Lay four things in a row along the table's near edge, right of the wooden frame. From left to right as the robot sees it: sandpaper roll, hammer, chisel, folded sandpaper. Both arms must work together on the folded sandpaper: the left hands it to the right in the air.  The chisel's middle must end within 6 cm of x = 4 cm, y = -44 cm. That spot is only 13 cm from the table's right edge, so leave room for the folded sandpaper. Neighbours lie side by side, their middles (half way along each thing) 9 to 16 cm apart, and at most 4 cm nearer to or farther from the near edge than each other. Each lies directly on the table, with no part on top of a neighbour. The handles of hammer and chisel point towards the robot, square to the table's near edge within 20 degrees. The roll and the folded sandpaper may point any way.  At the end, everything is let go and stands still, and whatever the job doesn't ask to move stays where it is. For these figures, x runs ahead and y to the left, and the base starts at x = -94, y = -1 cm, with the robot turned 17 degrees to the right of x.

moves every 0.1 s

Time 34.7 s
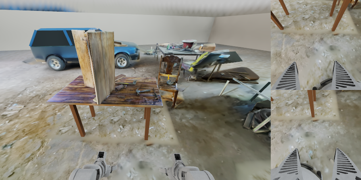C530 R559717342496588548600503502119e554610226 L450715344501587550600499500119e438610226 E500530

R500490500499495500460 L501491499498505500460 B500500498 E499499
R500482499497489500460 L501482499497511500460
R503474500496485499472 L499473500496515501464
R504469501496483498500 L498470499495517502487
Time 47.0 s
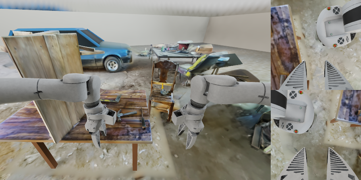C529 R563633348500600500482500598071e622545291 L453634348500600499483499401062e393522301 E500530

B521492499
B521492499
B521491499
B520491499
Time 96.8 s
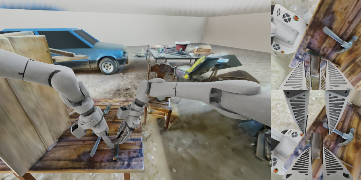C530 R475642351457587476450499587036e575555316 L463634344522597514450499586069e400493293 E500530

R500502498 L497488497
R501502498499501499490e502491503 L496489496
R502502499499503499490e505490502 L494489494
R501497505501504500490 L493488495
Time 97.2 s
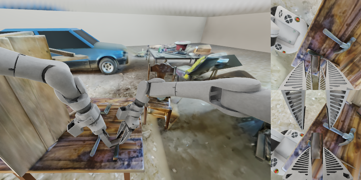C530 R475642351457587476451500587036e575553316 L461629343522597513449500586069e398491289 E500530

R504502501500505500490 L492487497
R506504500500506500490 L492487497
R506504500499506499490 L492487497
R504503499499504499490 L495491498
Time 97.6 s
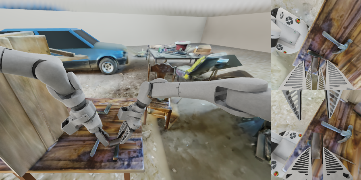C530 R476642351455587479457499590036e579553315 L458625341522597513449500586069e395489284 E500530

R504503500499506499490 L495491498
R506503501499510500490 L493490496
R507504501499511500490 L492488497
R508506499499510499490 L493489497
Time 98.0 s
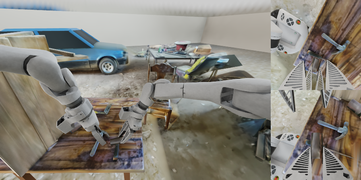C530 R477642353453587485468499595036e583553314 L455621340522597513449500586069e393488281 E500530

R509506499499513499490 L496493499
R511507500498518500490 L499497500
R515509500498520499490
R516511499498519499490e517506490
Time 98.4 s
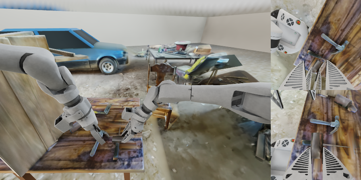C530 R480643355450586497492499600036e590556311 L455620340522597513449500586069e392488279 E500530

R515511497498519499490
R515509499498519499490
R516512496498519498490
R516513495498519498490
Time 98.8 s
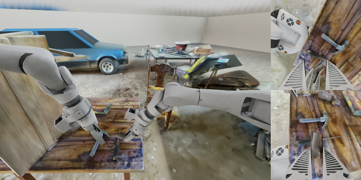C530 R484644357451586512520498598036e594560306 L455620340522597513449500586069e392488279 E500530

R516514493497518499490
R515514493497518499490
R515515493497518498490
R514515492497518498490
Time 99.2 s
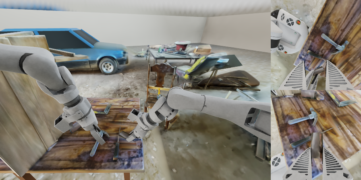C530 R489646359455586524546499589036e595568302 L455620340522597513449500586069e392488279 E500530

R513514492498518499490
R513514492498518499490e505510489
R511512493497518500490e505507491
R511508498498518500490
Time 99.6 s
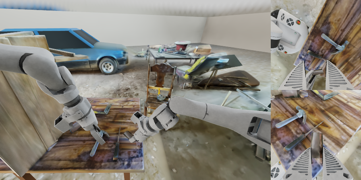C530 R494649360464586535568499573036e596573297 L455620340522597513449500586069e392488279 E500530

R511509497499518500490
R510510495498518500490
R507514494498514500490
R504517494498510500490e500502498
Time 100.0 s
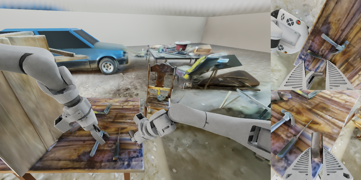C530 R498652360472586542583500556036e596577294 L455620340522597513449500586069e392488279 E500530

R503519493498508500490e501499500
R503508499499505499490
R502510498
R501515495
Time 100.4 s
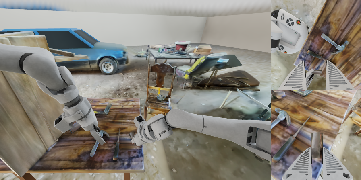C530 R499656361475586544586500551036e596578294 L455620340522597513449500586069e392488279 E500530

R501518494e503497501
R501518492e503495502
R502509500
R502506499500500500527
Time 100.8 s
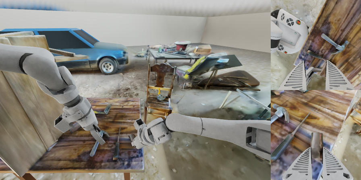C530 R498660361474586543586500551037e596577294 L455620340522597513449500586069e392488279 E500530

R502505496499500500527
R502506494498500499524
R502506493498500499505
R502506493
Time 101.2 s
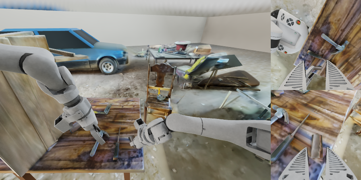C530 R498660361474586543586501550061e596577294 L455620340522597513449500586069e392488279 E500530

R502506493
R501503496
R501495498
R501489500
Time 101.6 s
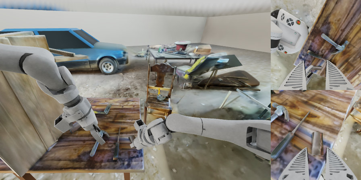C530 R499661359475587542586501550061e597576294 L455620340522597513449500586069e392488279 E500530

R500485501
R500483502e504484510 L499498499500500500505
R500483502e505481511 L497495498500500500505
R500480507 L496494498
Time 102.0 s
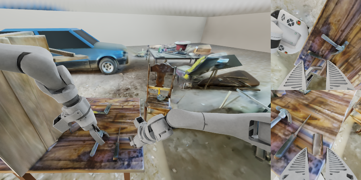C530 R499655359475587542586501551061e598572297 L454619339522597513449500586073e391488278 E500530

R501484504 L496494499
R500487501 L497494499
R500487502e504483509 L497495500
R500488502e504480510 L497496500
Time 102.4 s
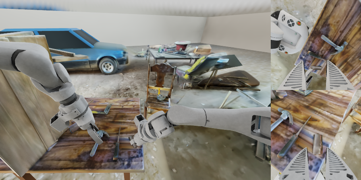C530 R499651358475588541586501551061e599568299 L453617338522597513449500586073e390488275 E500530

R499484507 L498496499
R499490503 L499497500
R500482501 L494491498
R500470501e505472512 L489484495
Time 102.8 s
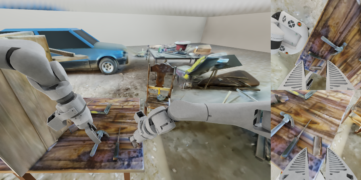C530 R499645358475588541586501550061e600563301 L450614337522597513449500586073e389488273 E500530

R500476503e504475510 L493487498
R499485508 L499494502e501495497
R500497502 Le503495501
L503497502
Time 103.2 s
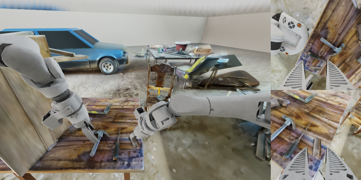C530 R499640359475587542586500550061e600558303 L449612337522597513449500586073e388487270 E500530

L503498501
L503499501
L503499501
hold
